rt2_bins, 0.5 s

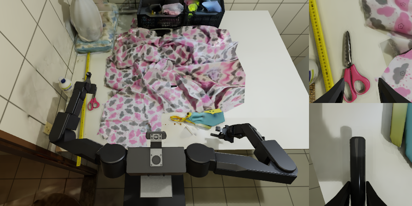R 204 -442 55, 9 34 -94, 97 -25 1, 21. L 525 446 146, 43 -5 -90, -12 -99 0, 46. Camera -144 13 1210, 46 -1 -89, -1 -100 0

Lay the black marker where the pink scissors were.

0 128 125 113 128 128 129 255 128 128 128 128 128 128 137
